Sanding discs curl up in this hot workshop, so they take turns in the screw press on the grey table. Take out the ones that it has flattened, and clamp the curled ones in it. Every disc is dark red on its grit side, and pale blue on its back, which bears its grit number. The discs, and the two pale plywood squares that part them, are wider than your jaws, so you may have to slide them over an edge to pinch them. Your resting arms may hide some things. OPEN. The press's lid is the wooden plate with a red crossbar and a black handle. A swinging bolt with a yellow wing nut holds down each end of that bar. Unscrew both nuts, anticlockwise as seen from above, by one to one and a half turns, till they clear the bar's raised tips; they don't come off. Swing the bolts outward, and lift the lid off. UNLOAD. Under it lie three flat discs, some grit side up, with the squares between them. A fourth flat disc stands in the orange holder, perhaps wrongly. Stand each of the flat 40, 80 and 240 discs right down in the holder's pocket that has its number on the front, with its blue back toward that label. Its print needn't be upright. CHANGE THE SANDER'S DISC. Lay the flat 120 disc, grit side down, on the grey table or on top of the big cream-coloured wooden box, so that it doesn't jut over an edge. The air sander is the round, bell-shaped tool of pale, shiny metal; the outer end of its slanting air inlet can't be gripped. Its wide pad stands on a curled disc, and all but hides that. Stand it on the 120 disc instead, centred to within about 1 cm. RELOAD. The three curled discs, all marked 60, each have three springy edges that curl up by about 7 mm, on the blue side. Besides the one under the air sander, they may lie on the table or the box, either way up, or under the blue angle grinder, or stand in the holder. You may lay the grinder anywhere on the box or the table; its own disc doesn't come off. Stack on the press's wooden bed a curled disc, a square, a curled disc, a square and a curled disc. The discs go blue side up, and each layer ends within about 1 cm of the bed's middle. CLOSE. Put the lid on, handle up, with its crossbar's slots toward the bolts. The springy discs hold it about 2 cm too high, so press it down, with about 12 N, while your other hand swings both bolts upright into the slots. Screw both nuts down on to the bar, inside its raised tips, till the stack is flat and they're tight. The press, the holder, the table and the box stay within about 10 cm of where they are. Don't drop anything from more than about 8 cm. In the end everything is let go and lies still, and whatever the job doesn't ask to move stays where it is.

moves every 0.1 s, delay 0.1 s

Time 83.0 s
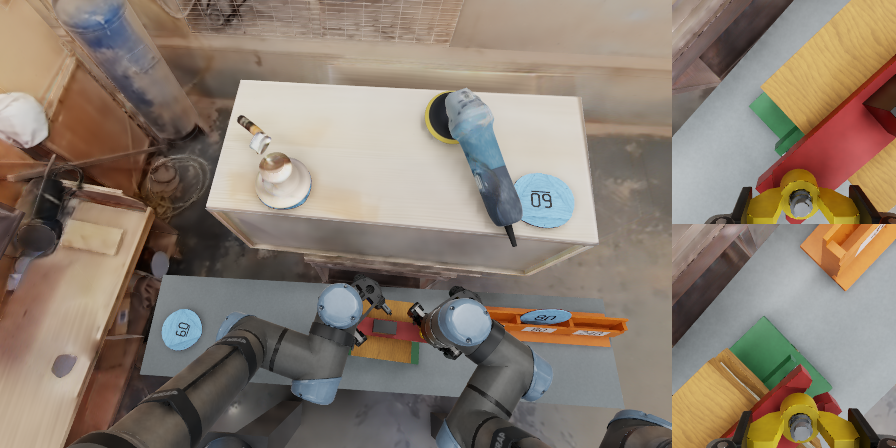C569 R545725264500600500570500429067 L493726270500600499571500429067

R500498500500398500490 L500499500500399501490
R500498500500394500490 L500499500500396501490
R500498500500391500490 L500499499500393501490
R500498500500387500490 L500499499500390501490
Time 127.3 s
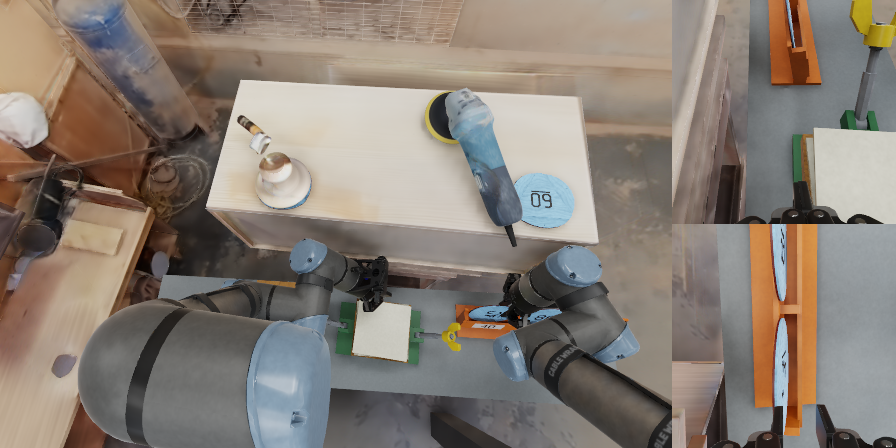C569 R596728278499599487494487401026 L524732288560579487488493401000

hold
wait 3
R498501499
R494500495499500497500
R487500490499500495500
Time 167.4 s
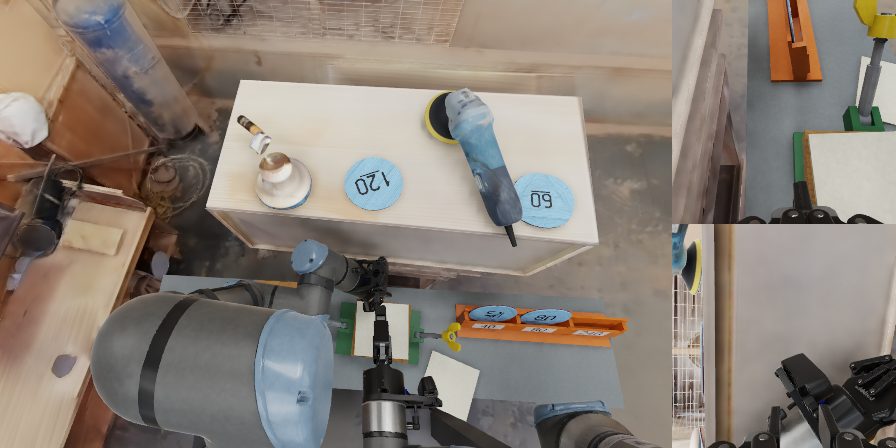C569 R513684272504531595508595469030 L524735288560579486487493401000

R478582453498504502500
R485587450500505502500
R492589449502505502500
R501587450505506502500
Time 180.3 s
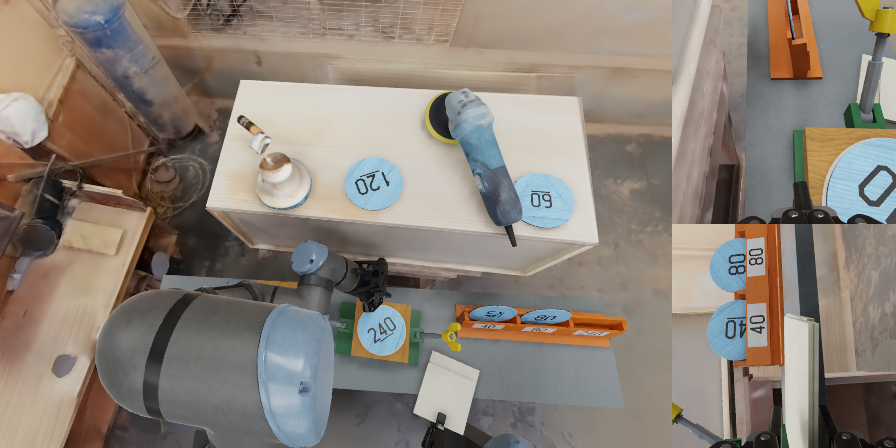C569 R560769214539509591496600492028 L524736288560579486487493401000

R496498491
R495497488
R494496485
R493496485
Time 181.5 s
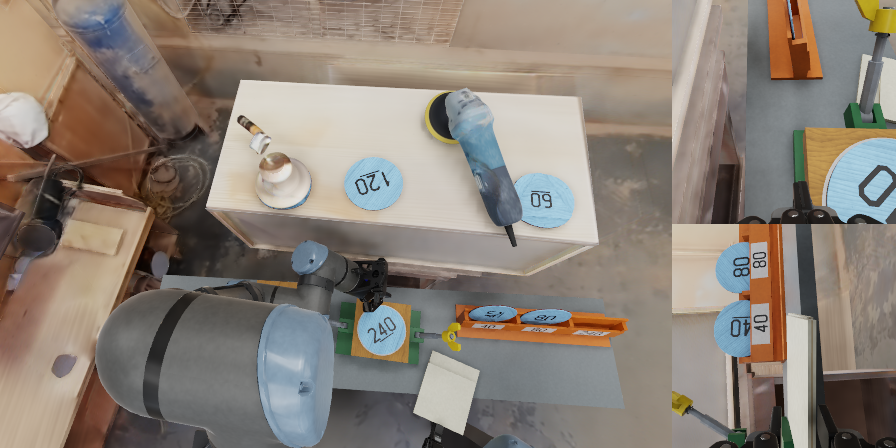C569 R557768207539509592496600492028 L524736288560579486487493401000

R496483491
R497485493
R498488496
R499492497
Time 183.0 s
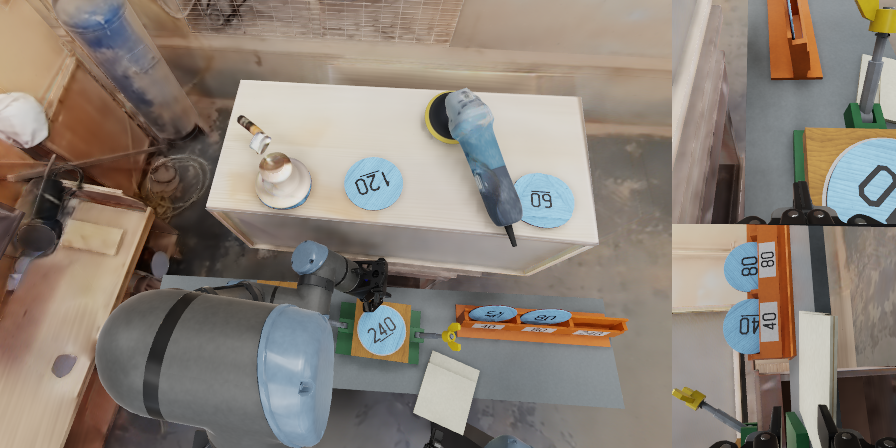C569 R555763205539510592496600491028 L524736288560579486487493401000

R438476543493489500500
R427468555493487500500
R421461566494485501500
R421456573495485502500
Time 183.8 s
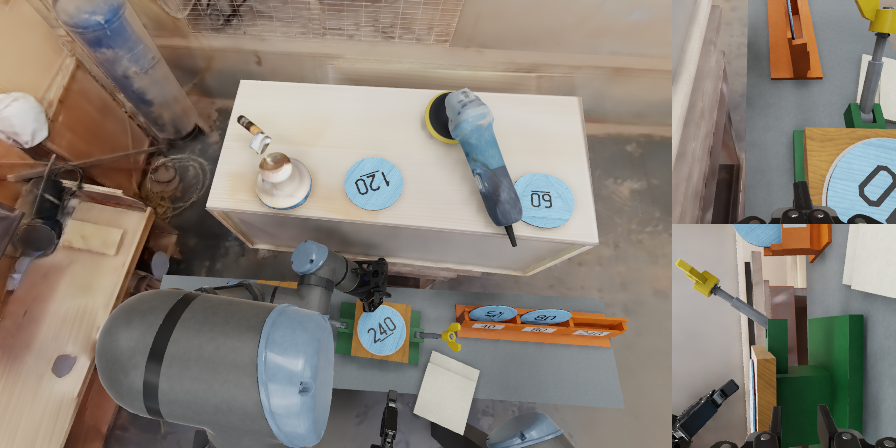C569 R524747231519518596498598482028 L524736288560579486487493401000

R476476534501494501500
R487486520501497501500
R493493511
R497497506
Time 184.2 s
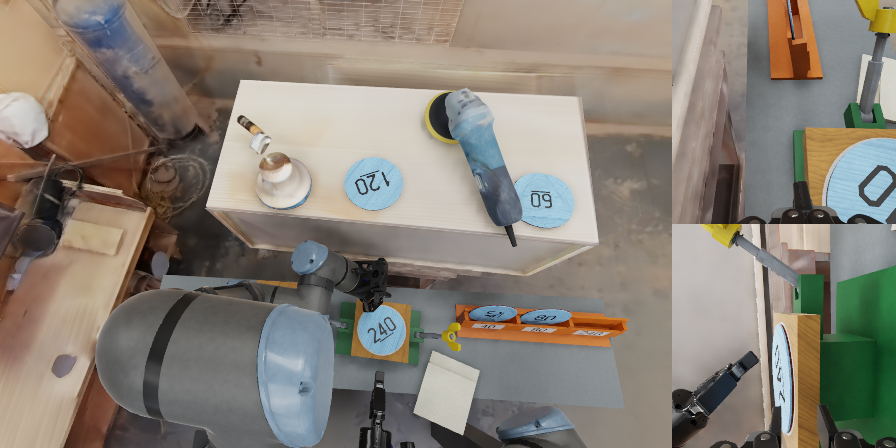C569 R517740241513518598498598482028 L524736288560579486487493401000

R499499503
hold
hold
hold
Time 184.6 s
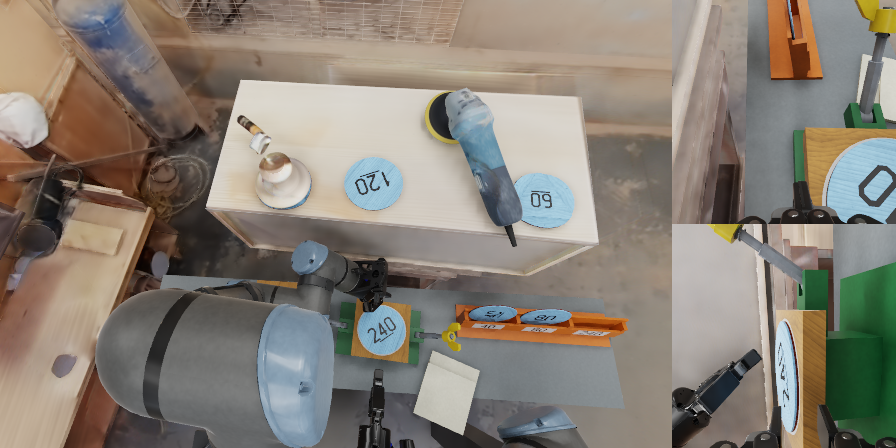C569 R516740242513518598498598482028 L524736288560579486487493401000

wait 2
R500500504 L500504495
R501500509 L499507490
R501500510 L499507489
R502500513 L499511490
R503500515 L500514493
R503500515 L500514495
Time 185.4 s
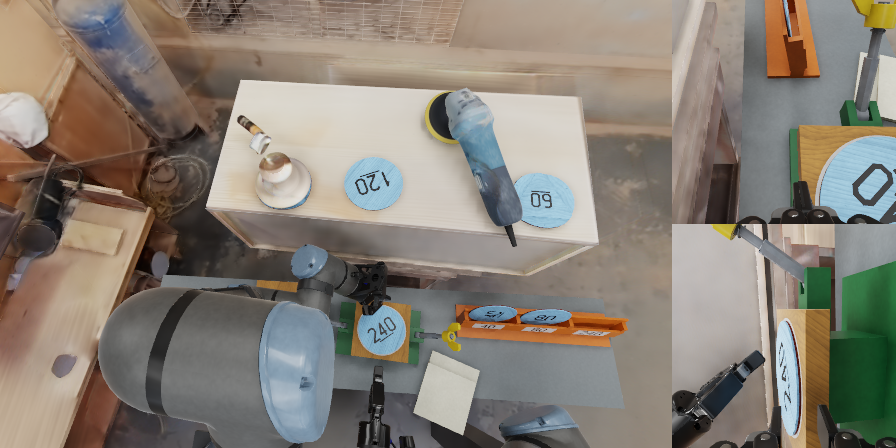C569 R516740244513518598497598482028 L524738286560579487487493401000

R503500514 L500514497
R503500510 L500511498
R502500507 L500508498
R502500504 L500505493
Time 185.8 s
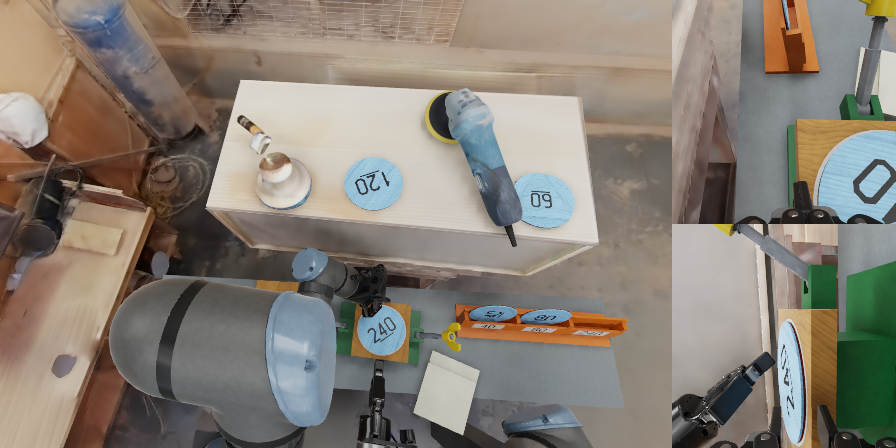C569 R517740247513518598497598482028 L524741286560579487487493401000

R501500502 L499503489
L498502484
L498501481
L498501480
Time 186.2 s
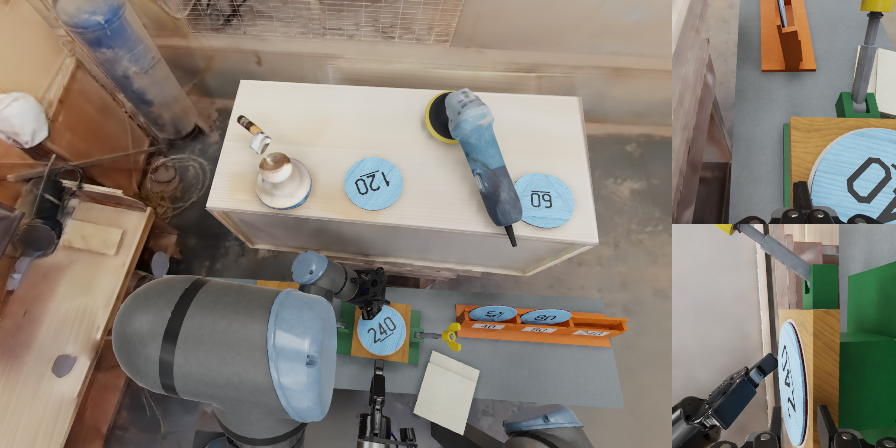C569 R517740248513518598497598482028 L524741284560579487487493401000

L498500479
L498500478
L497500478
L498500480
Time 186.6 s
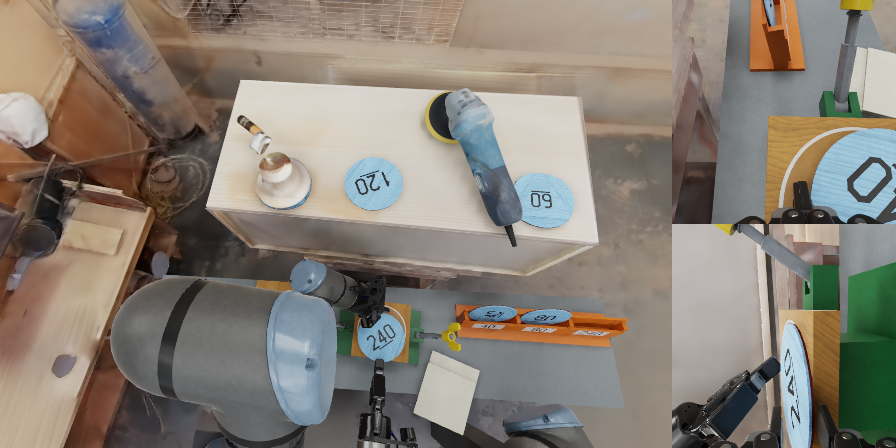C569 R517740248513518598497598482028 L523742279560579486487493401000

L498500482
L498500486
L499500491
L499500494
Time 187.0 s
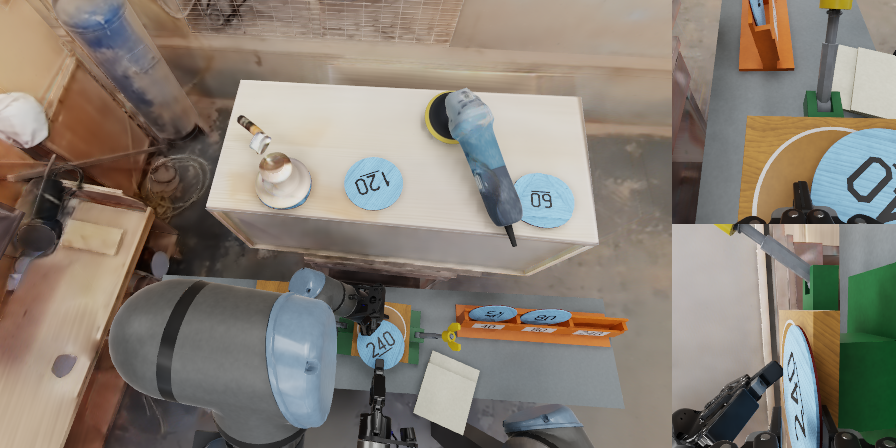C569 R517740248513518598498598482028 L523742274560579486487493401000

L500500497
L501496502
L501493507
R500500500500500500472 L502492513
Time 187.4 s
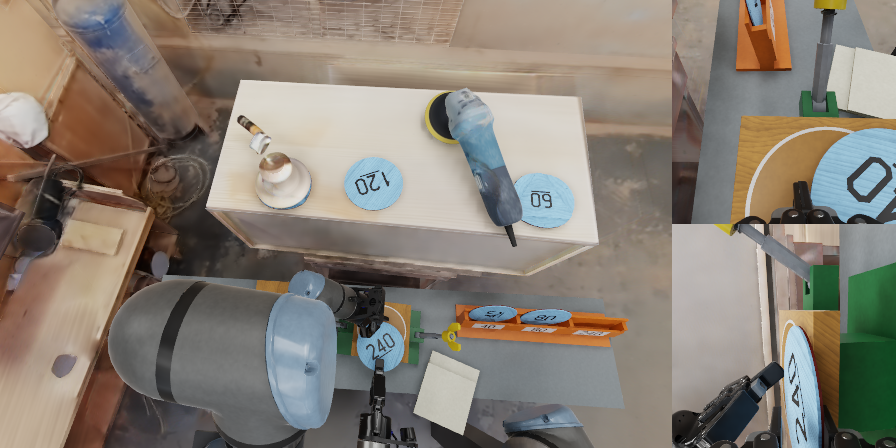C569 R517740248513518598498598482028 L522741274560578486487493401000

R500500500500500500472 L503492518
R500500500500500500472 L503493521
L503494522
R500500500500500500482 L502496517
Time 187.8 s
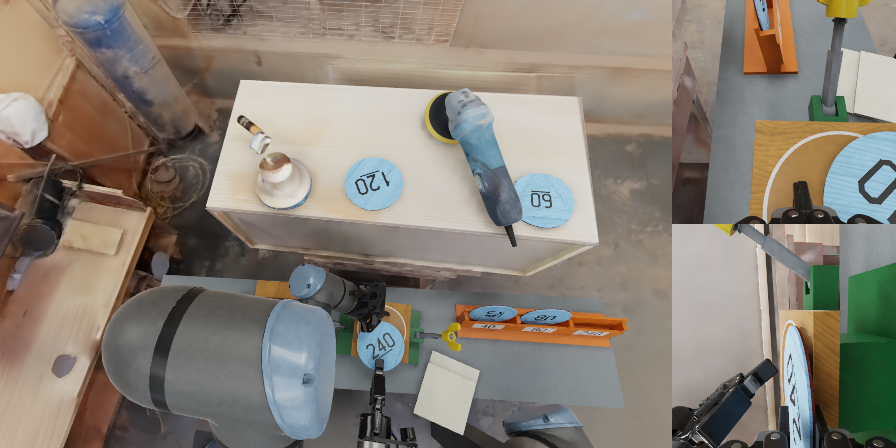C569 R517740248513518598498598483012 L523739277560578486487493401000

R500500500500500500495 L502496517
R500500500500500500495 L502497516
R500500500500500500495 L502497516
R500498500 L502497516
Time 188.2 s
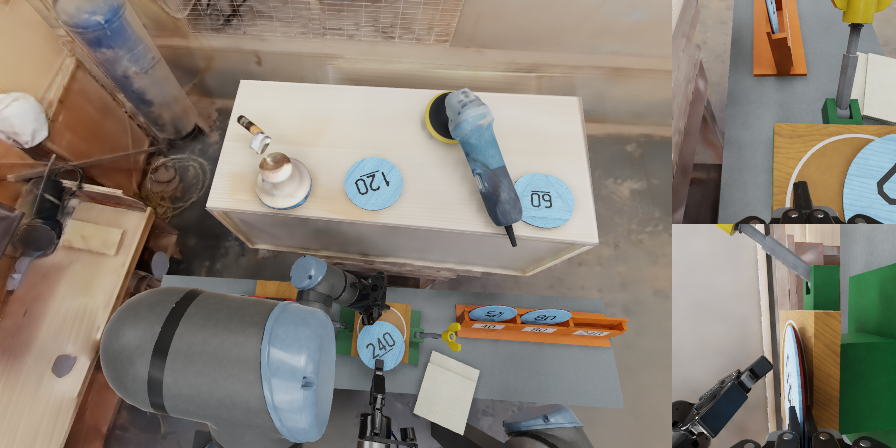C569 R517740248513518598498598483006 L524739281560578486487493401000

R500496500 L501498515
R500494500 L501498514
R500492500 L501498513
R499493500 L501499510
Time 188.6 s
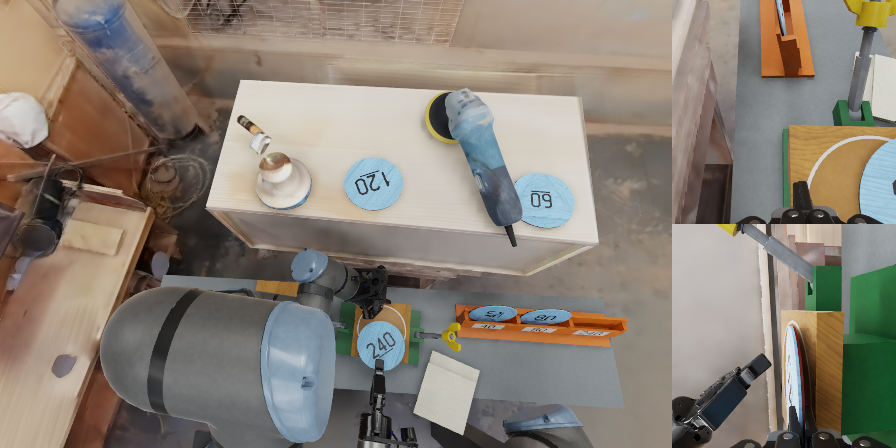C569 R517739248513517598498598483005 L524738285560578486487493401000

R499493500 L500499509
R499493500 L500499507
R500492500 L500499507
R500492500 L500500506
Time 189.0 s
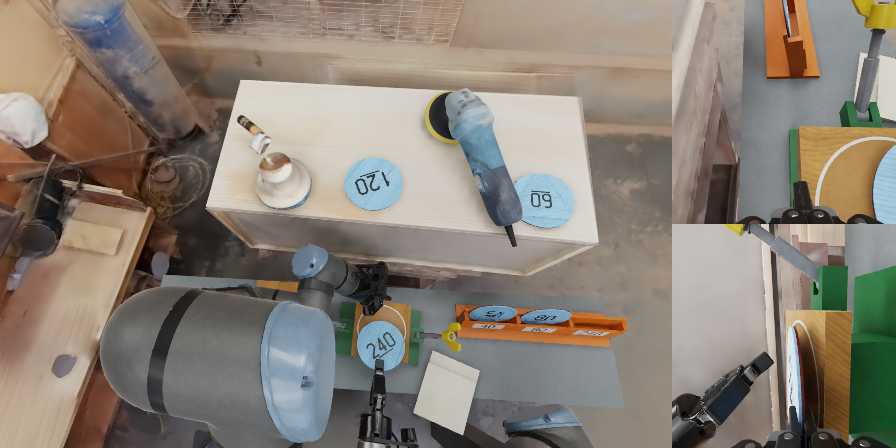C569 R517737248513518598498598483005 L524737287560578486487493401000

R500493500 L500500506
R500494500 L500500504
R500494500 L500500503
R499495500
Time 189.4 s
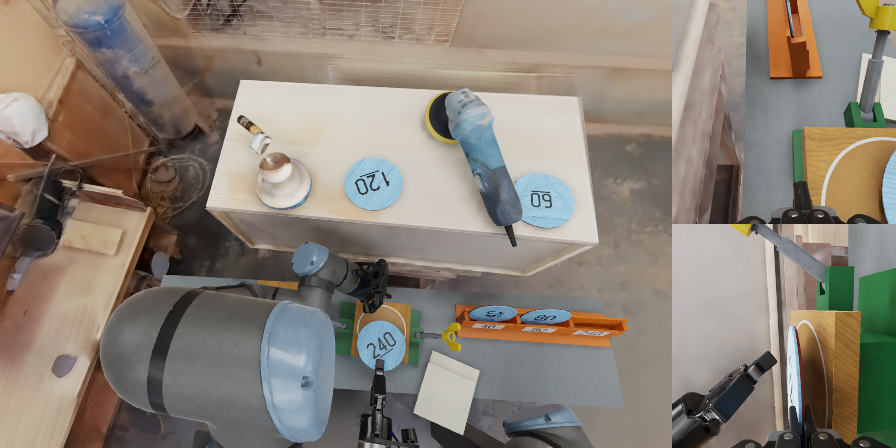C569 R517736248513517598498598483005 L525737288560578486487493401000

R499495500
R499495500
R500495500
R500495500
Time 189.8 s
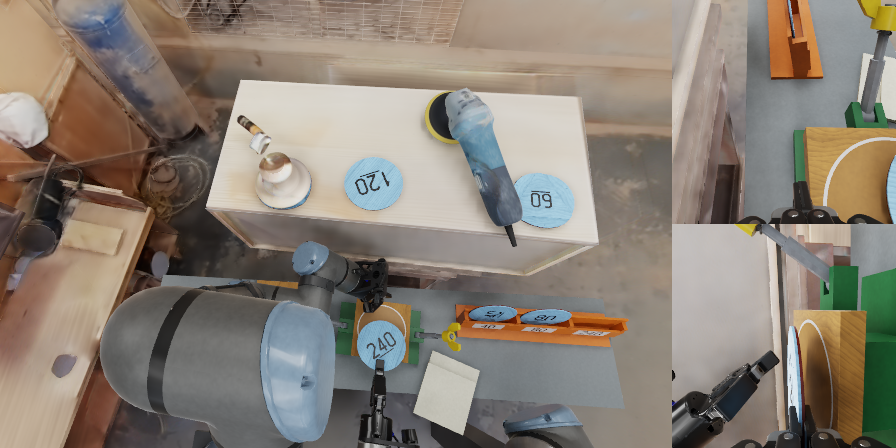C569 R517735248513518598498598483005 L525737288560579486487493401000

R500495500
R500496500
R499496500
R499496500
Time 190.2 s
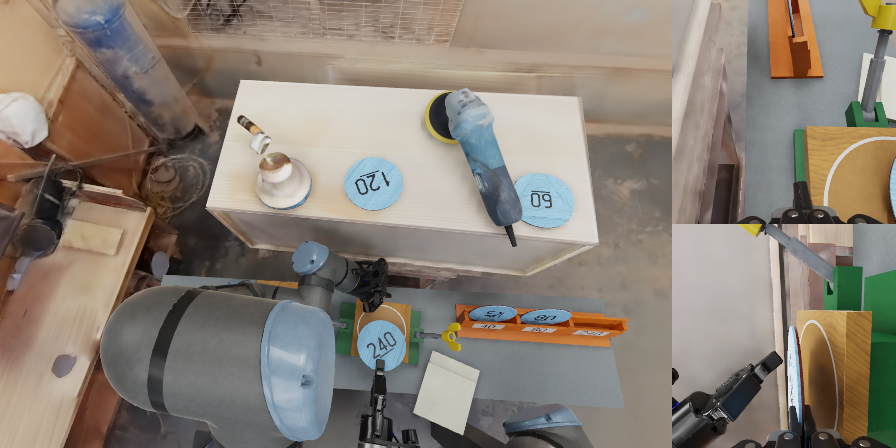C569 R517734248513517598498598483005 L525737288560579486487493401000

R499495500
R500495500
R500496500
R500497500
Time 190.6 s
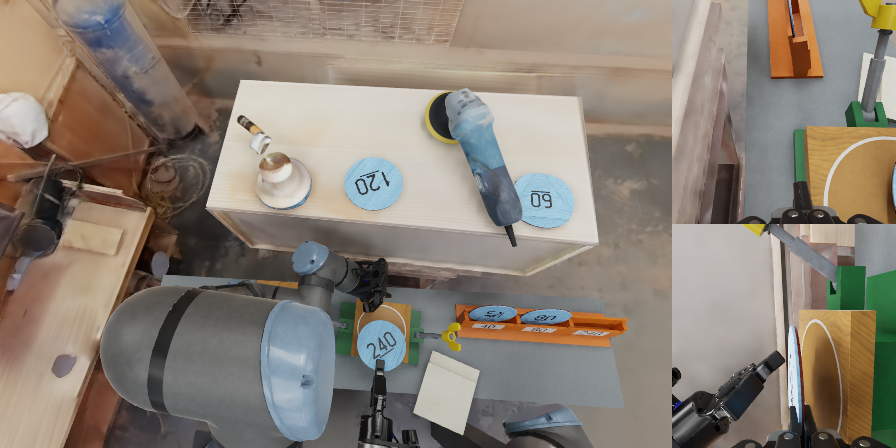C569 R517733248513518598498598483005 L525737288560579486487493401000

hold
hold
hold
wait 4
R502498503500501500495
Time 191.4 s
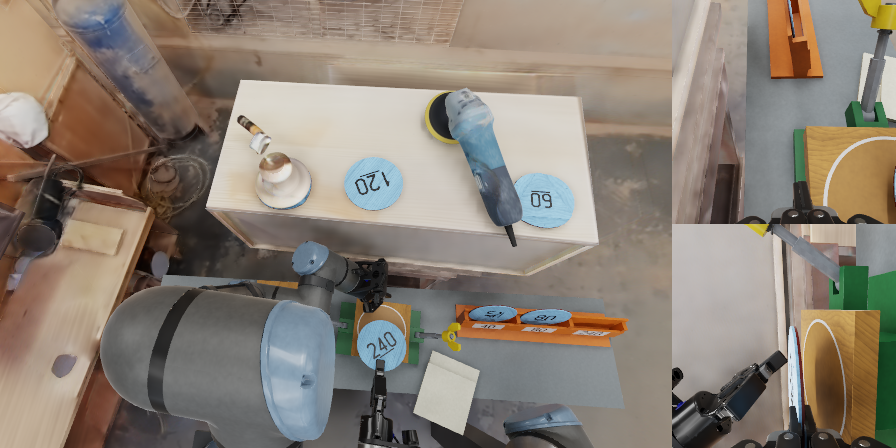C569 R517732248513518598498598483005 L524737288560579486487493401000

R509492511499505501495
R521482523498510501495
R536470537497516502495
R554459550496523503495
R574448560495529505495
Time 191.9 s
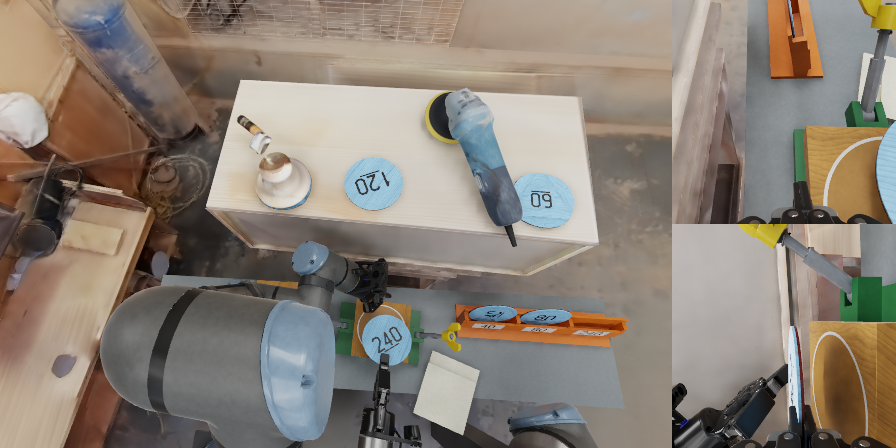C569 R521728253519519596495598481005 L524737288560579486487493401000

R596440566494535506495
R580452552496528505495
R596449550495531506495
R613447545496533507495
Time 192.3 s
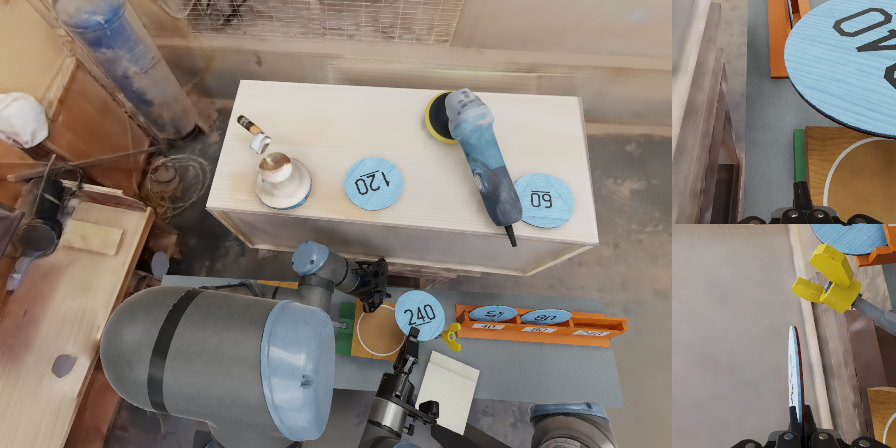C569 R540716268542524588486597480005 L524737288560579486487493401000

R593458533496527506495
R612454528496531507495
R626453519496533508495
R603463512497527506495
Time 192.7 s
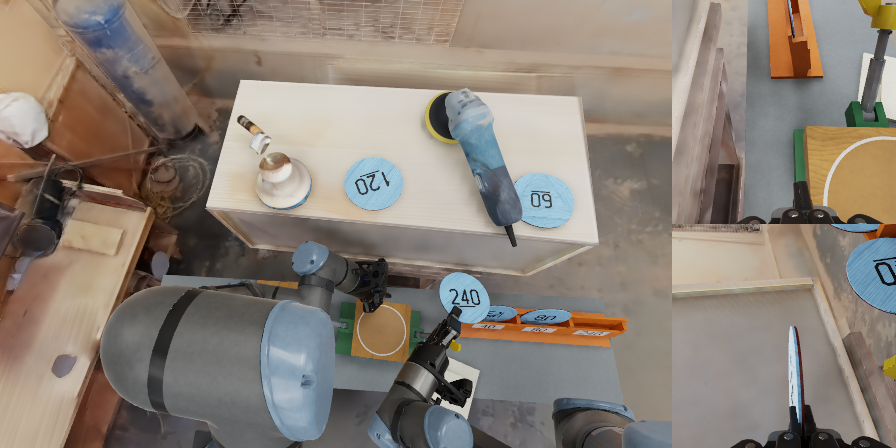C569 R564704277561530574476595481005 L524737288560579486487493401000

R616462504498529507495
R622463493498531507495
R598472491499524506495
R603472482499526506495
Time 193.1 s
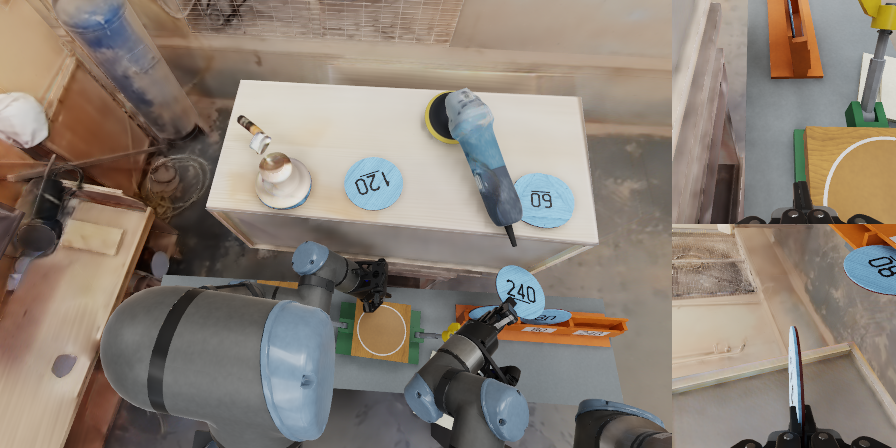C569 R592695279575535556466593486005 L525737288560579486487493401000

R600475474499525506495
R597477469499525506495
R586481468500522506495
R566486472500517505495
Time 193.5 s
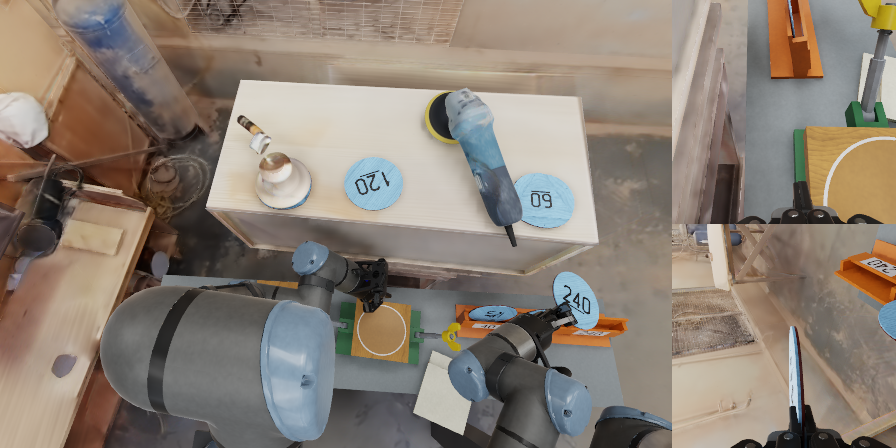C569 R616688274583540539459591493005 L525737288560579486487493401000

R543492480500511503495
R525496488500506502495
R513498494500503501495
R506499497
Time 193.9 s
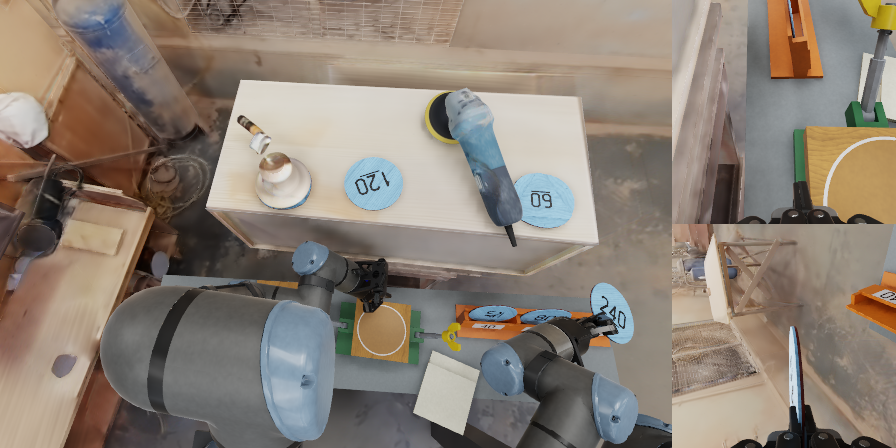C569 R628686269585543530456590498005 L525737288560579486487493401000

R503500498
hold
hold
hold
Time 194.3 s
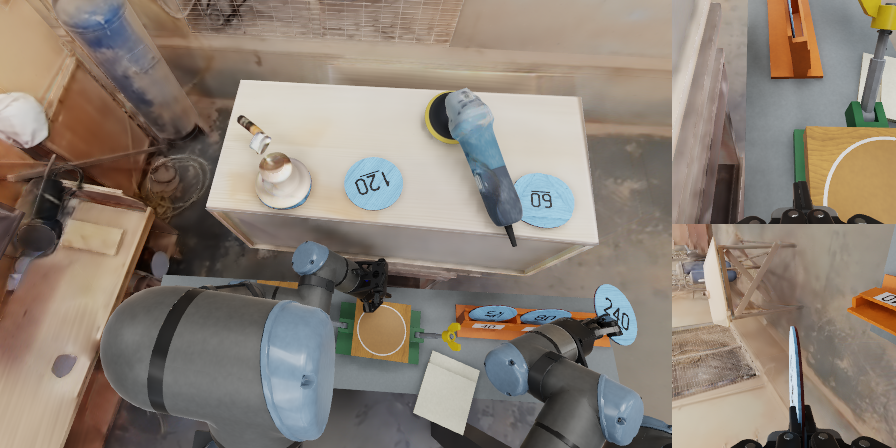C569 R630685268586543529456590498005 L525737288560579486487493401000

R501501499500502501495
R505504496501508503495
R510510492502516508495
R514517488503527513495
R518525484505537518495
R520532483508547523495
